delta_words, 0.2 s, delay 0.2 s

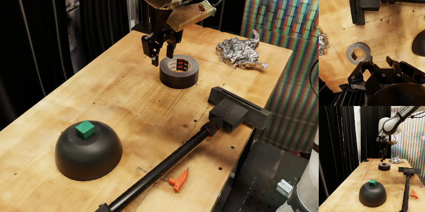R 9 514 768, -1 100 -1, -71 -1 -71, 52. Camera 639, 0 67 74, 100 0 0

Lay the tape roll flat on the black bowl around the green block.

R right 21 down 29 away 47 cw 1
